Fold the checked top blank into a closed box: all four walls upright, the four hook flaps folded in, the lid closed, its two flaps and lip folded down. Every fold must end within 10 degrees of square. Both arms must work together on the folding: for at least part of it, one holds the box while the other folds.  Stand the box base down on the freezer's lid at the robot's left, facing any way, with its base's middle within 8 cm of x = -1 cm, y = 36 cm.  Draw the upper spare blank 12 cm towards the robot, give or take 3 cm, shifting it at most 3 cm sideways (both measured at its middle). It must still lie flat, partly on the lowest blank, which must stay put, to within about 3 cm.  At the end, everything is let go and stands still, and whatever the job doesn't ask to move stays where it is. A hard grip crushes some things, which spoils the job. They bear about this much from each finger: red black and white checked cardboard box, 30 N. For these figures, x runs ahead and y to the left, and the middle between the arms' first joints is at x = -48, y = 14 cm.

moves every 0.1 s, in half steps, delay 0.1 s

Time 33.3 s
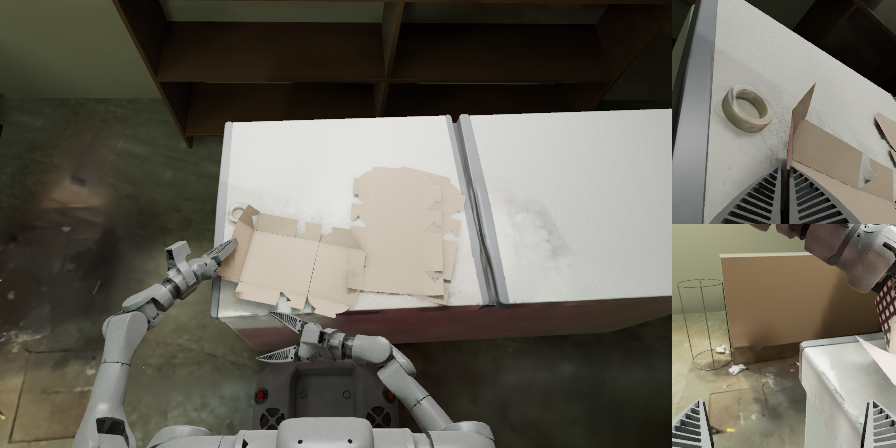C566 R458822306407533518519501598118e573767219 L433814376551547572577438486003e386738237

R506496498
R504494502
R500494500
R498494500
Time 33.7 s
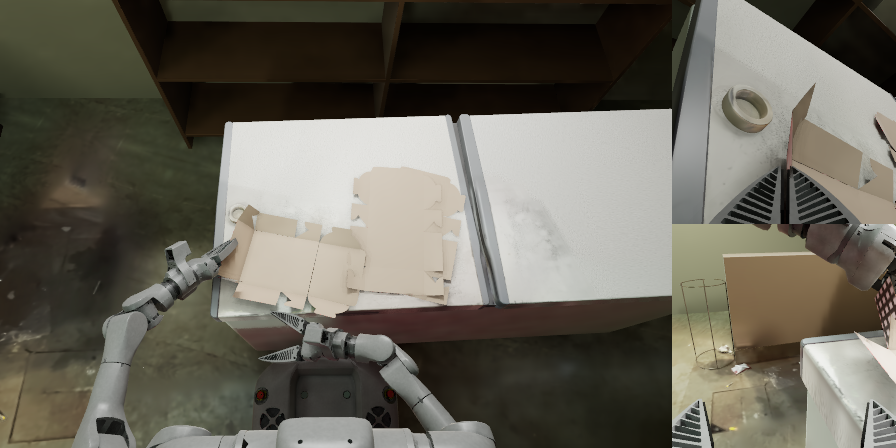C566 R459823306407533517518502598118e574767220 L433814376551547572577438486003e386738237

R498492500
R498490500
R498490498
R498494498
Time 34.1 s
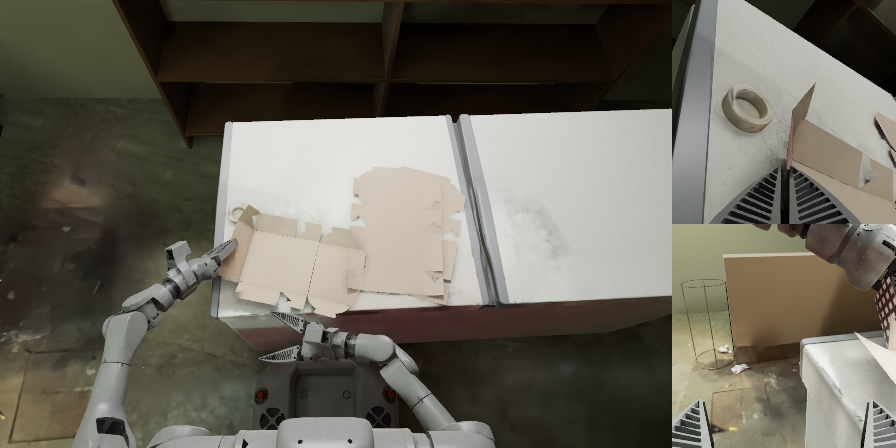C566 R459822306407533517518501598118e574767220 L433814376551547572577438486003e386738237

hold
hold
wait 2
R498506506502502500500
R496512514
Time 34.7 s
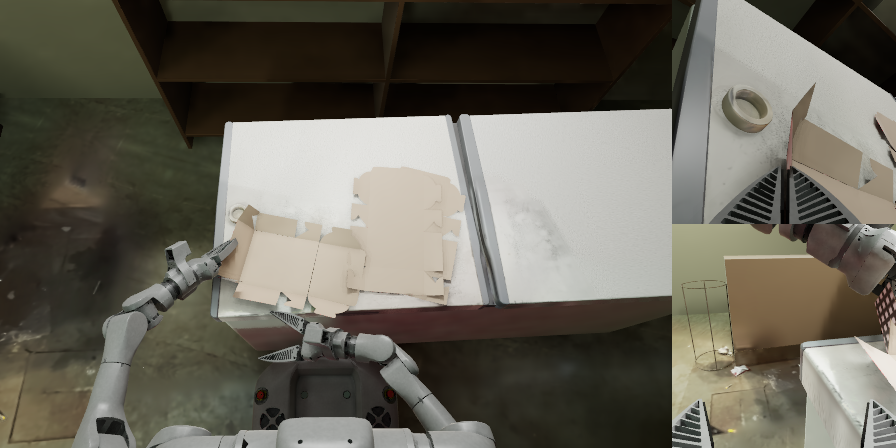C566 R459822306407532517518500598118e574767220 L433814376551547572577438486003e386738237

R499506520
R501494528
R503480530
R507472532
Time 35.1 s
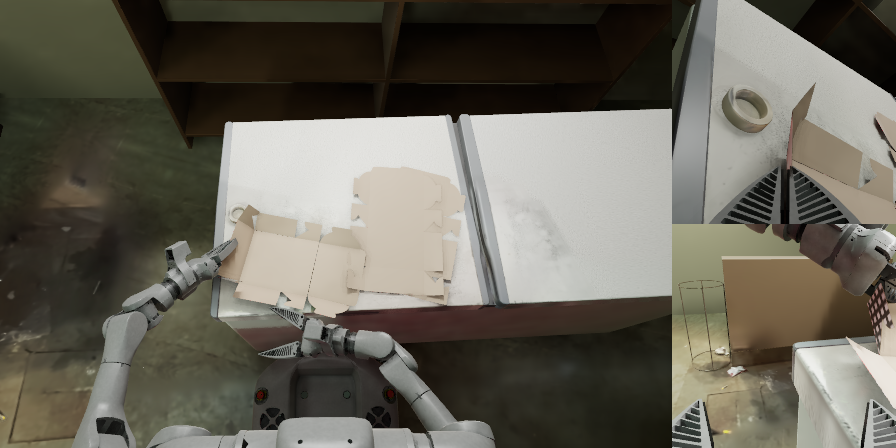C566 R459821309407532517518499598118e573768222 L433814376551547572577438486003e386738237

R509476540
R511482548
R511494550
R511500548
